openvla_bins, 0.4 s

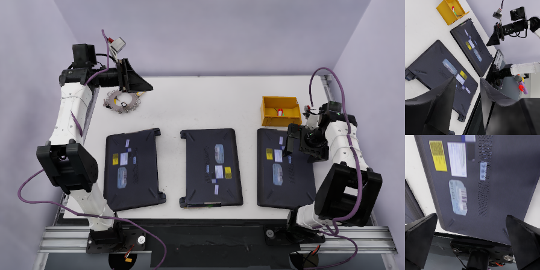R 343 76 923, -17 30 94, 97 23 10, 94. L -176 -158 826, 93 -15 33, 35 9 -93, 36. Camera 950, -3 -53 -85

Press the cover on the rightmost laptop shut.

126 126 130 123 136 118 255 128 128 128 128 128 128 98
